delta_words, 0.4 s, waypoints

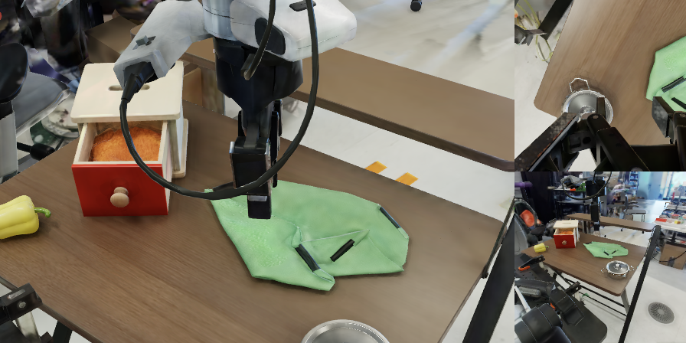R 5 403 512, 3 100 -6, 13 5 99, 49. Camera 594, 0 59 80, 100 0 0

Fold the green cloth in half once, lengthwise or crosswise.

R right 28 down 142 away 65 tipaway 3 cw 11 tipleft 2 open 1
